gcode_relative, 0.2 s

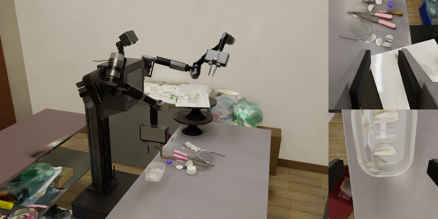R 358 -325 149, 1 0 -100, 100 3 1, 71. L 539 264 488, -16 -57 -80, -99 7 14, 22. Camera 910 -1675 941, -32 88 -34, 94 34 0

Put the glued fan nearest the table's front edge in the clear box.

M2
